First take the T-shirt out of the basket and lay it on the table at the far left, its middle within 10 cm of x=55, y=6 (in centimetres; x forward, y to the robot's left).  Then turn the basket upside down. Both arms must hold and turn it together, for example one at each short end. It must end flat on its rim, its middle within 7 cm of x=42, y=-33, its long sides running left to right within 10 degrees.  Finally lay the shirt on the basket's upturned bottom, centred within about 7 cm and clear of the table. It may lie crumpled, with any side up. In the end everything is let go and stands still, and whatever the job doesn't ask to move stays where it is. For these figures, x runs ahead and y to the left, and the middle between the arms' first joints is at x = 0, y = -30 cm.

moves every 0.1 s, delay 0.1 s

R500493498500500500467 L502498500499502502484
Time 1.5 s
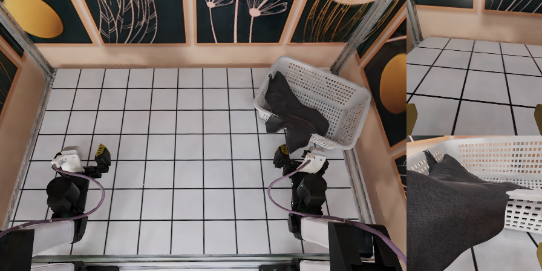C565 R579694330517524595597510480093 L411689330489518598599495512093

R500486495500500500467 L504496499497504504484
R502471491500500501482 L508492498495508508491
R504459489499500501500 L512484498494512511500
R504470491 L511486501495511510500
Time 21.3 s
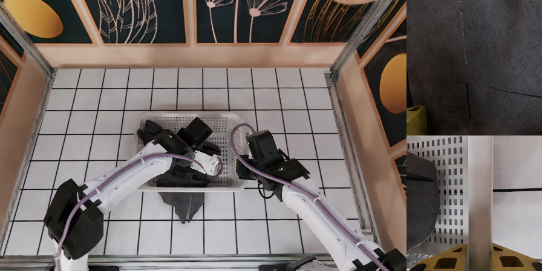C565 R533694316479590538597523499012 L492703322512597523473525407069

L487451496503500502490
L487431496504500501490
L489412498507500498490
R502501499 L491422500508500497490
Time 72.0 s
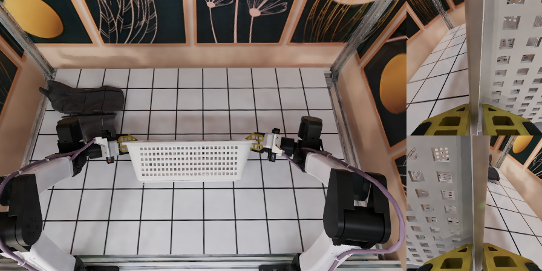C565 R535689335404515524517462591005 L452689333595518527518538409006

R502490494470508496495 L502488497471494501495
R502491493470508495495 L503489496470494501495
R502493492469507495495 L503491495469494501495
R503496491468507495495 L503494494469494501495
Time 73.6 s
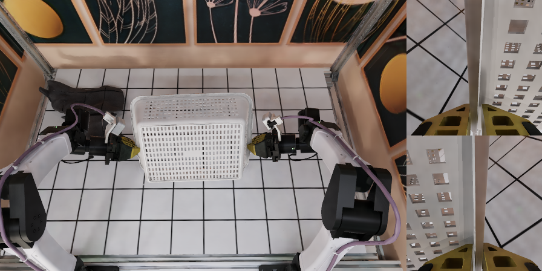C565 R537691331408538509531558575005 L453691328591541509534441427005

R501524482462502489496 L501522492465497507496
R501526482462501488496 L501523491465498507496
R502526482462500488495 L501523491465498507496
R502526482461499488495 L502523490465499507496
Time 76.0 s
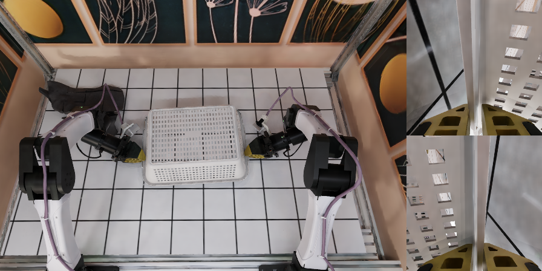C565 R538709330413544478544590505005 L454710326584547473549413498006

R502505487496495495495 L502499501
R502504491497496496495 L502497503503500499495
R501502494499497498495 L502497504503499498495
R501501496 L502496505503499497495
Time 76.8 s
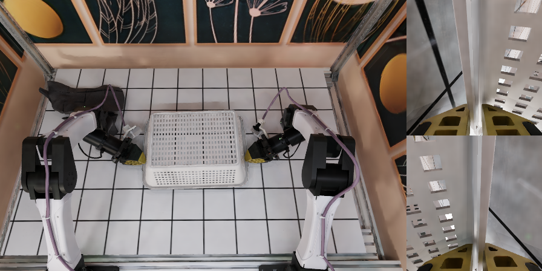C565 R538710326418548470550587503006 L454711324581549469551414498006

L501495506502497497495
L501495506502497497495
L501495505502498497495
L501495504501498497495
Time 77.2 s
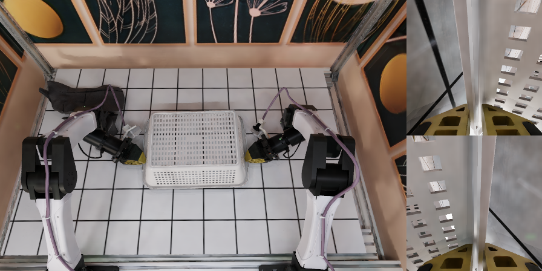C565 R538710326418548469550587503005 L454711324581550469551414497006

R500499502501502502514 L501495504501498497514
R500499502501502502509 L501495504501498497509
R499498502501502502506 L501495503500498498507
R498497505501503503500 L500497498
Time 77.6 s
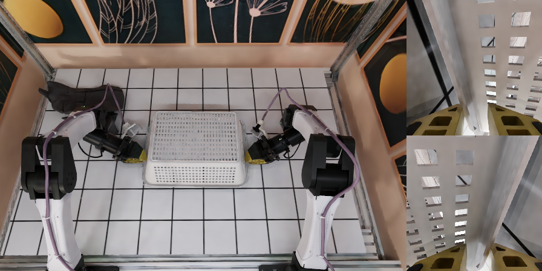C565 R539711325419549468551586503015 L454710326583548472549413495016

R497497505502503503500 L500498495
R497497505502503503500 L500499495
R498497505502503503500 L500499495
R500495507502503503500 L497498495
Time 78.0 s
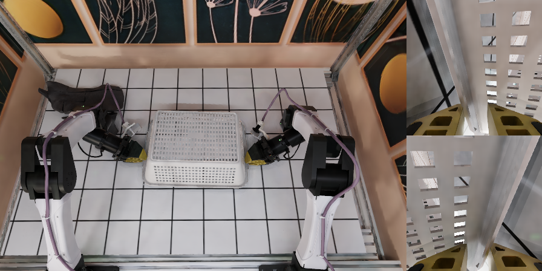C565 R539711324419549467551586503015 L454710327583548473549413495016

R503494507503503503500 L495498495
R509490507503503503500 L489494494
R516487506502504502500 L484491494498499501500
R521473501502507501500 L479478491498496501500
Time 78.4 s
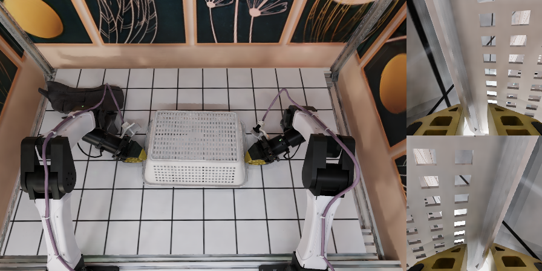C565 R538711324418547468549587502014 L454710326584547473548412496015

R525460498502511500500 L475465489498492502500
R528445494503516499500 L473450484499488503500
R528432492504520497500 L474445481500487505500
R528439495504524496500 L476455484502491507500
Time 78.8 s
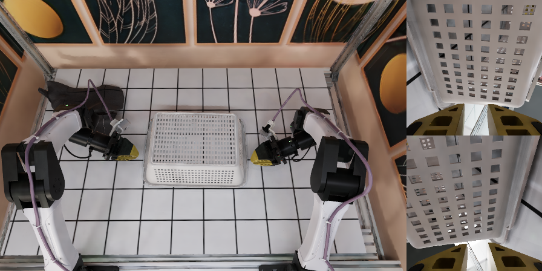C565 R543702322413544477546589495014 L449697325587545483546411497015

R529454497503526496500 L477469489504496509500
R531475502502527496500 L477487494507503512500
R533487507503528496500 L475496497510507515500
R534490511504529495500 L473498500515511518500
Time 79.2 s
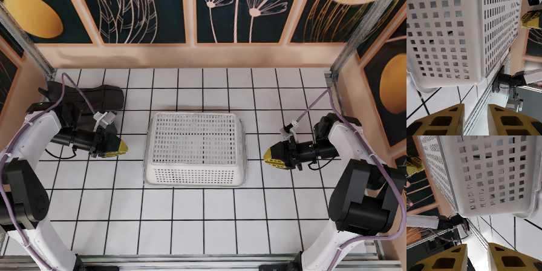C565 R549688318410544498543588482014 L445683324587548492547412491015

R535489513506529494500 L471497501518513520500
R535487514507528493500 L469497501519514521500
R535487515507528493500 L468497501520515521500
R531489516507523493500 L467498502520515522500
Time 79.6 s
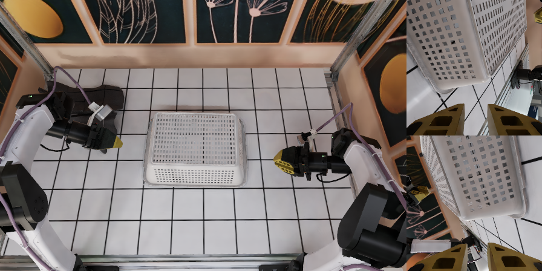C565 R556686317413545521537587468014 L442680327582557494553421470015

R527490516507519493500 L466499502519515522500
R522491517508513493500 L466499503519515523500
R518493514508509493500 L465500505519515524500
R516492513508506493500 L464500506519514524500
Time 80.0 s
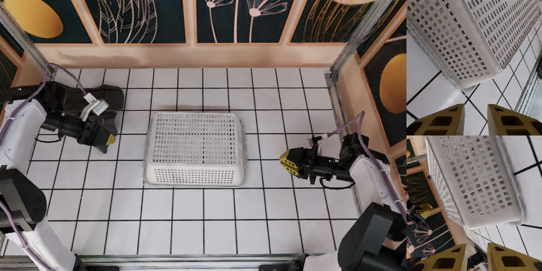C565 R560686318417546533533586462014 L437676330574568497556437447015

R515492512508505493500 L463501508519514524500
R515492511508505493500 L462501510519514525500
R515492510509504493500 L461502513519514526500
R513493509508503493500 L460503516519514526500
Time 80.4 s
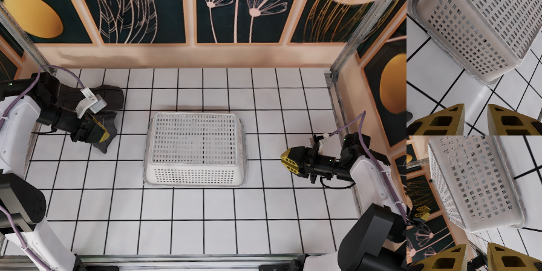C565 R561685319419546535532587462014 L432674333564577502555456429015

R509497506505502495500 L460504518519513527500
R505500504503501496500 L459506521519513527500
R504502503501501497500 L458508525520513528500
R503502501 L458508529520513529500
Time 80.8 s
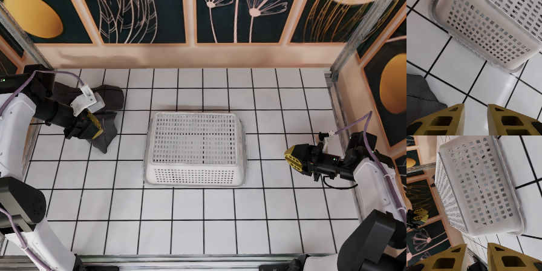C565 R563683321421546540534588466014 L427673336553584508549477416015

R502501500 L457509533521513529500
L457510535520512530500
L457511537520512530500
L457512540519511531500
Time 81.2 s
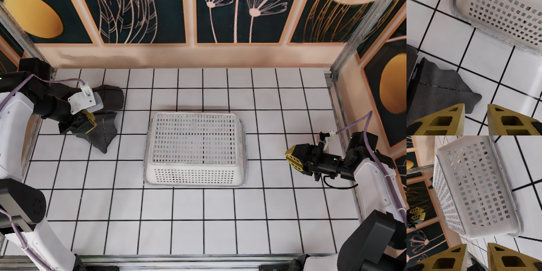C565 R564684321422548540536587466014 L421674342541590517538500408015

L456512542519511531500
L456513544518510532500
L458514543516509531500
L462515538513506527500
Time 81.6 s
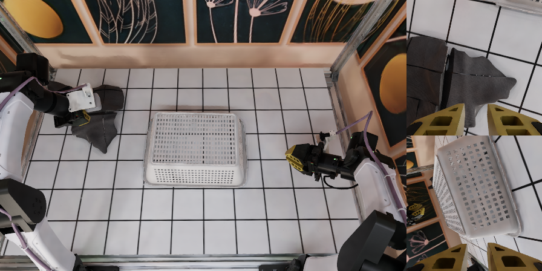C565 R564684321422548540536587466014 L415675349527592528524522405015

L465516536511504525500
L466516532509502523500
L468517530508501521500
L469518527506500519500
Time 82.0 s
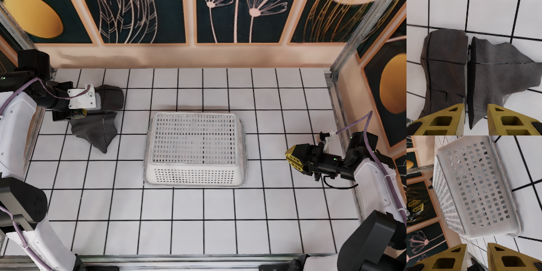C565 R564684321422548540536587466014 L411675356518592536512534407015

L470518525505499518500
L472519521503498516500
L473518520504497516500
L473517521504497516500
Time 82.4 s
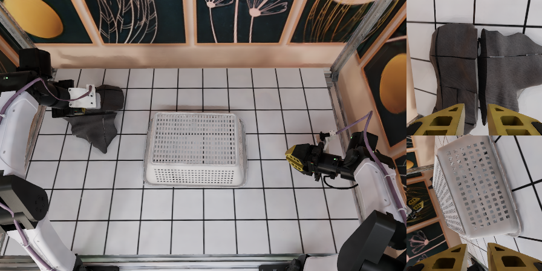C565 R564684321422548540536587466014 L409676359514591539506539408015

L473517520504497516500
L474517517503497515500
L475518515501496513500
L476518513500495512500
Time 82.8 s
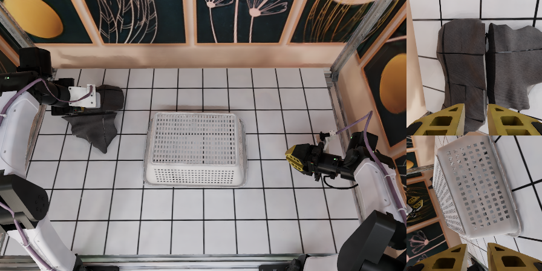C565 R564684321422548540536587466014 L408676361511590542502542409015

L477518513500494512500
L477517512500494512500
L477516512501494511500
L479514511501495510500
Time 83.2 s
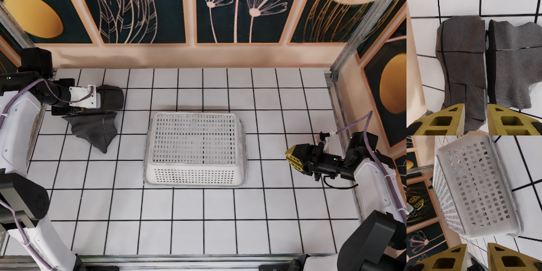C565 R564684321422548540536587466014 L407677361510590542502542409015

L482510507501495509500
L485505504500496507500
L489502501500497505500
L493500500500498503500
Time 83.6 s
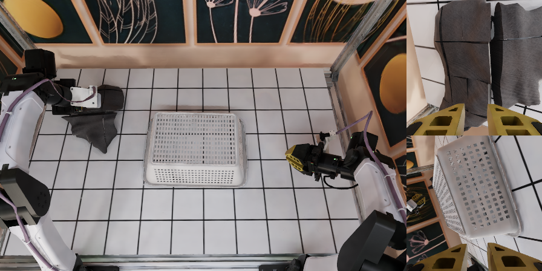C565 R564684321422548540536587466014 L404680364502590543501543410015

L497499500
hold
hold
hold
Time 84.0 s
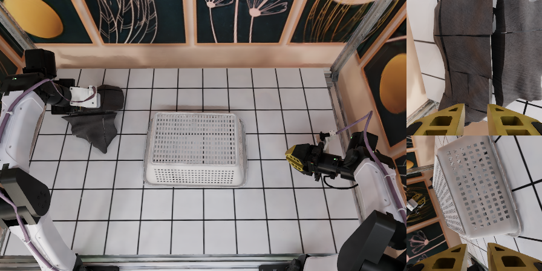C565 R564684321422548540536587466014 L402680364499590543501543410015

hold
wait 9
L501499499500500500540
L501499499500500500540
L501499499500500500540
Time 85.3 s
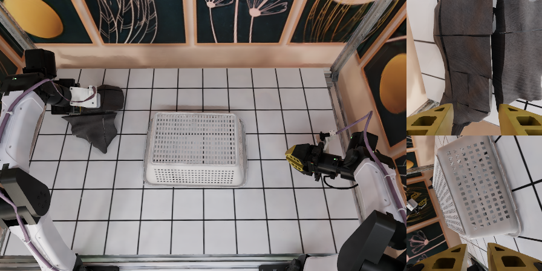C565 R564684321422548540536587466014 L402680364499590543501543410044

L500499499500500500539
L500499499500500500529
L500499499500500500510
hold
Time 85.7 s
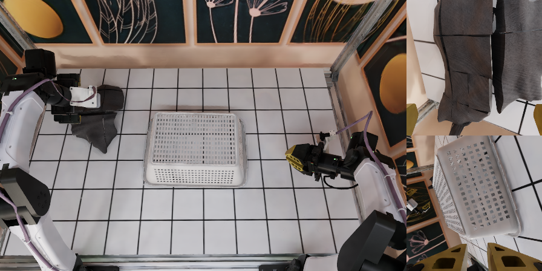C565 R564684321422548540536587466014 L402680364499590543501543410092

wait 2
L501504501499499500500
L501508504498498500500
L500516508496496499500
L500523513494495499500
L501528516493493500500
L502528515493493500500
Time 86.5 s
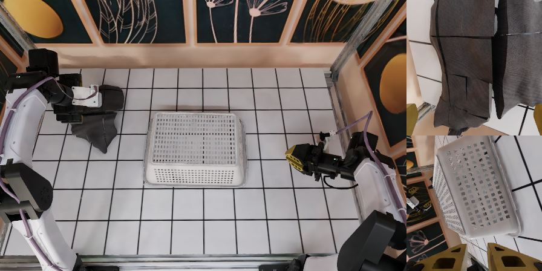C565 R564684321422548540536587466014 L402683366500591541503541409092

L501529513495493501500
L499529513496494501500
L497522510498495502500
L496520512500496502500
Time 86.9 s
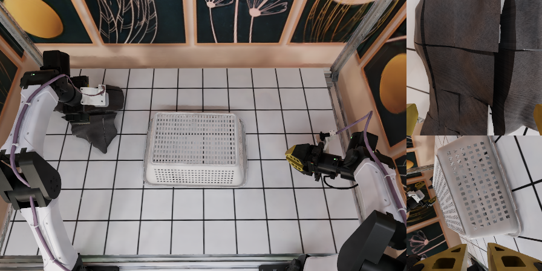C565 R564684321422548540536587466014 L403694370499594534508534406092

L496517513501497502500
L497518515502498502500
L497520515502498502500
L497516513502498502500
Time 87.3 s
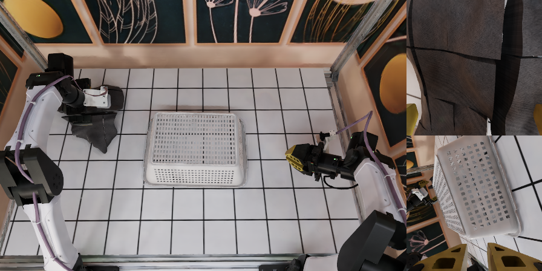C565 R564684321422548540536587466014 L403699371499594533509533406092

L497514512502498502500
L498514510
L498517510
L498518510
